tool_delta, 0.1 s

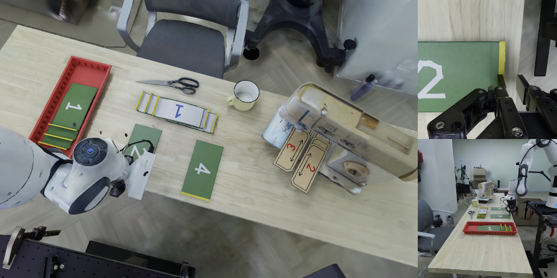R -221 887 156, 0 100 -1, -26 0 -97, 22. Camera 910, 6 94 33, 100 -6 0

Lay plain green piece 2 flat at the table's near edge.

R499502508500500500501
